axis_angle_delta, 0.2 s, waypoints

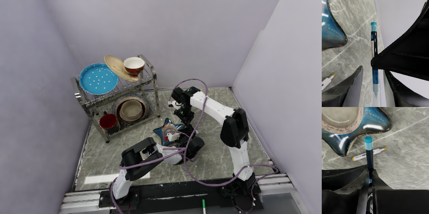R 339 -86 127, 6 6 -100, 66 -75 -1, 8. L 314 -93 118, 98 0 -21, 21 -23 95, 35. Camera -97 78 850, 63 -2 -78, -7 -100 -3

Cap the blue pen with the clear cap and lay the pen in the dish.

right position: 1.1 0.6 0.0; rotation: 0.50 -0.87 0.00 3.0; gripper: 0.0
left position: -1.5 -0.6 0.3; rotation: -0.05 -0.03 -1.00 1.5; gripper: 3.6
